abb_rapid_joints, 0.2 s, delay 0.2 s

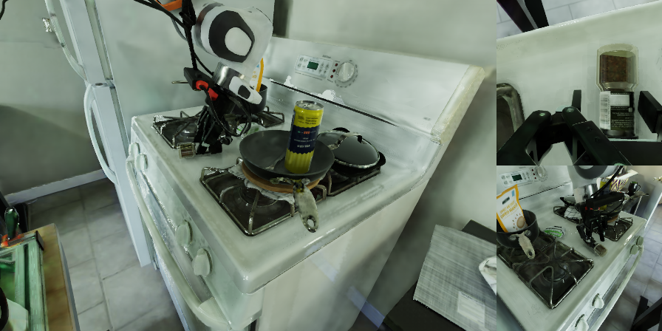R joints 7 19 5 -108 11 103 24, 487 150 34, -44 13 -89, 31 95 -1, 59. Camera 227 -390 341, 53 66 -53, 79 -61 4
MoveAbsJ [6.7,18.8,4.7,-108.4,10.8,102.6,24.0], vmax, fine, tool0;
g_MoveTo 58.8;

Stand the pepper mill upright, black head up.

MoveAbsJ [5.7,29.8,3.7,-95.0,14.5,90.0,21.9], vmax, fine, tool0;
g_MoveTo 58.1;
